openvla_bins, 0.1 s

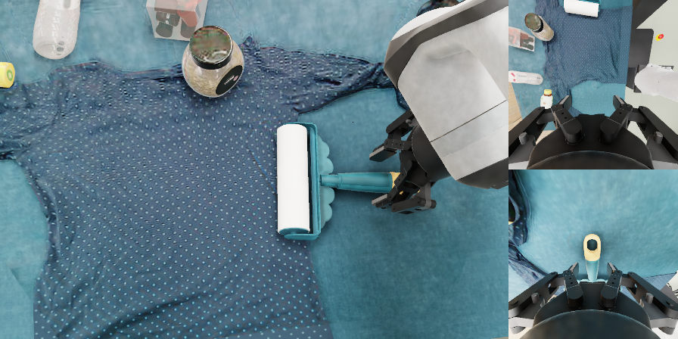R 179 12 869, -44 33 84, -2 93 -37, 60. L -277 -12 588, 2 38 92, 12 92 -38, 85. Camera 848, 0 -37 -93

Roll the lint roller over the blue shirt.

127 129 130 128 129 128 147 128 128 128 128 128 128 255
